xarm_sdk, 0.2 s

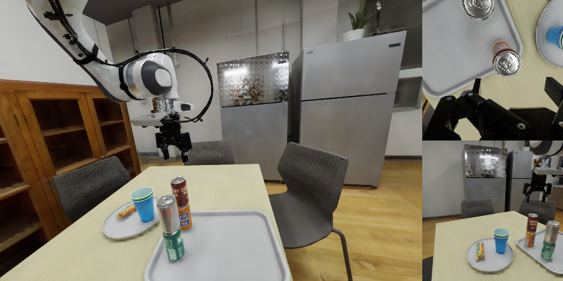R 556 -6 290, 0 0 -100, 25 97 0, 87. Camera 87 -302 482, 92 30 -24, 29 -95 -10
arm.set_servo_cartesian([555.5, -5.7, 290.4, 179.8, 0.2, 165.3])
arm.set_gripper_position(846)

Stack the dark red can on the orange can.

arm.set_servo_cartesian([551.2, -3.5, 291.9, 179.2, 0.1, 165.3])
arm.set_gripper_position(850)
